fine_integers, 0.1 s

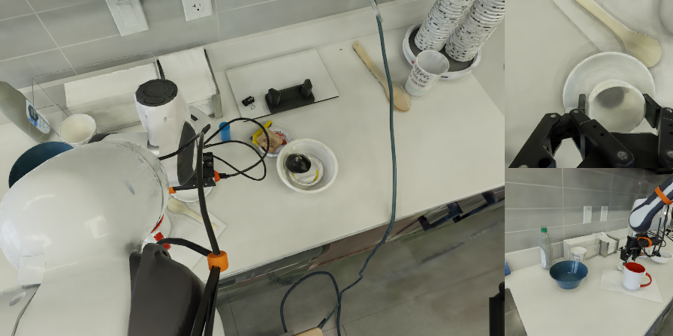R 513 -94 44, -2 1 -100, 17 99 1, 64. Camera 134 -143 846, 40 -13 -91, -30 -95 0
51318,-9384,4361,-2590,-31137,-109,6362

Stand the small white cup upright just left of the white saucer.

51743,-7089,8090,-2582,-31235,13,2385
